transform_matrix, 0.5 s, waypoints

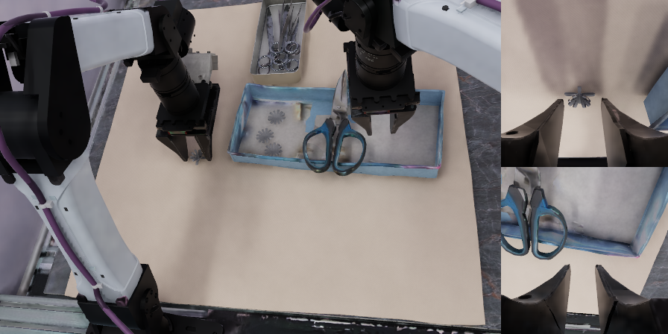R 323 34 109, 24 8 -97, 18 -98 -3, 28. L 301 333 20, -1 0 -100, 9 -100 0, 35. Camera -82 -29 703, 45 32 -84, 24 -94 -23
right matrix: 0.952 0.183 0.244 0.323 0.169 -0.982 0.079 0.034 0.255 -0.034 -0.966 0.109; gripper: 0.028
left matrix: 0.996 0.088 -0.005 0.301 0.088 -0.996 0.003 0.333 -0.005 -0.003 -1.000 0.020; gripper: 0.035

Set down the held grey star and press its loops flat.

right matrix: 0.942 0.201 0.269 0.332 0.173 -0.977 0.125 -0.059 0.288 -0.071 -0.955 0.123
left matrix: 0.990 0.091 0.112 0.312 0.090 -0.996 0.017 0.334 0.113 -0.007 -0.994 0.052; gripper: 0.037
